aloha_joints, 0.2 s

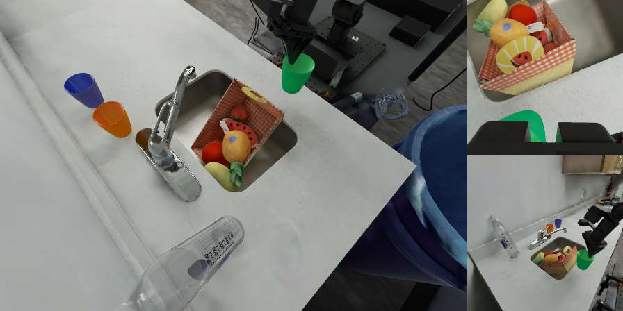R joints 4 91 74 -52 0 28, 323 40 127, 35 1 -94, -39 -91 -16, 3. Camera 757 289 515, -30 -33 -89, -74 67 0
[0.062, 1.591, 1.284, -0.907, 0.005, 0.490, 0.04]

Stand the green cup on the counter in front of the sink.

[-0.037, 1.513, 1.195, -0.915, 0.004, 0.507, 0.00]
